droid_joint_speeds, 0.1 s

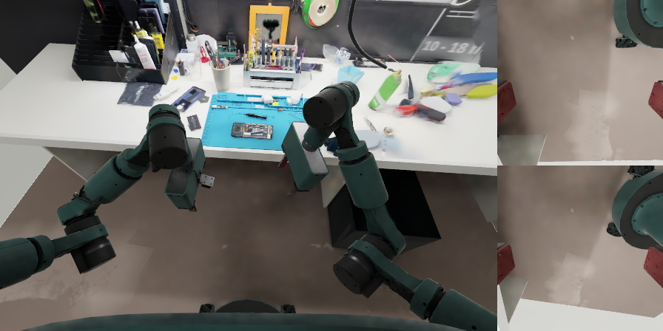R joints 154 -121 69 72 13 -124 -56, 517 -107 115, -4 22 -98, -98 -18 0, 86. L joints -132 -101 149 -103 -26 126 23, 479 144 97, -1 0 -100, -100 9 1, 86. Base. Head 0 57. Camera 213 1 638, 55 0 -83, 1 -100 0

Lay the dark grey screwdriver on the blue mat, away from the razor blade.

[0.00, 0.00, 0.00, 0.00, 0.00, 0.00, 0.00, 0.00, 0.00, 0.00, 0.00, 0.00, 0.00, 0.00, 0.00, 0.00, 0.053, 0.000, 0.00, 0.00, 0.00]
